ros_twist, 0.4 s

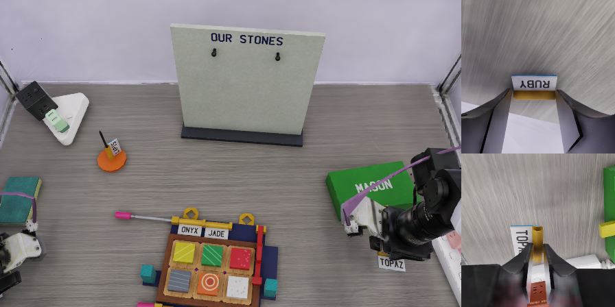R 252 -299 118, 4 30 -95, 99 -12 0, 12. L 218 472 20, 3 -8 -100, -89 -46 1, 50. Camera -11 2 861, 54 -1 -84, -1 -100 1

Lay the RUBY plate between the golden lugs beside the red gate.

right_twist: {linear: {x: 0.000, y: 0.000, z: 0.000}, angular: {x: 0.00, y: 0.00, z: 0.00}}
right_gripper: {position: 0.000}
left_twist: {linear: {x: 0.004, y: 0.001, z: 0.000}, angular: {x: 0.00, y: 0.00, z: 0.00}}
left_gripper: {position: 0.009}
